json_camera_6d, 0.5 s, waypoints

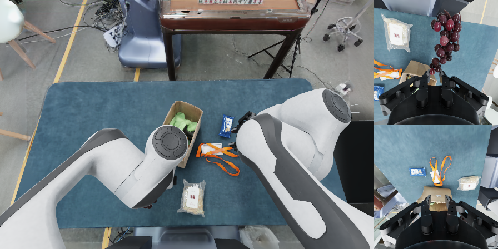R 160 44 640, -33 24 91, -23 92 -32, 40. L -107 131 667, -23 30 93, -97 -7 -22, 25. Camera 880, 0 -39 -92
{"right": {"position": [0.160, 0.044, 0.640], "rotation": [0.916, 0.317, 0.247, -0.230, 0.918, -0.324], "gripper": 0.040}, "left": {"position": [-0.107, 0.131, 0.667], "rotation": [-0.002, 0.952, -0.307, -0.972, -0.074, -0.222], "gripper": 0.025}}

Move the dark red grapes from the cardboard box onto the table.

{"right": {"position": [0.120, -0.013, 0.686], "rotation": [0.810, 0.449, 0.377, -0.341, 0.884, -0.321], "gripper": 0.040}, "left": {"position": [-0.117, 0.180, 0.733], "rotation": [-0.017, 0.949, -0.314, -0.974, -0.087, -0.210], "gripper": 0.000}}
